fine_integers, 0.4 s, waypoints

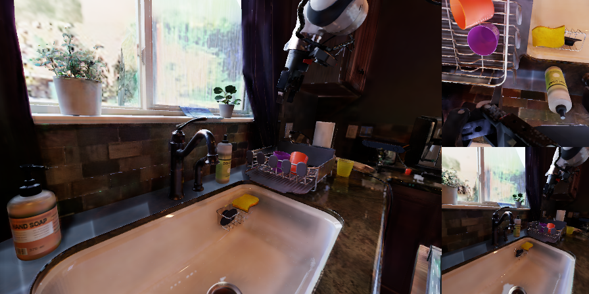R 518 -35 354, 25 -5 -97, -18 98 -10, 88. Camera 131 565 315, 76 -62 -21, -62 -78 6
51761,-3485,35427,-2752,28769,-1114,8840

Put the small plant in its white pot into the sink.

68891,-627,33722,-2509,24765,1014,8840
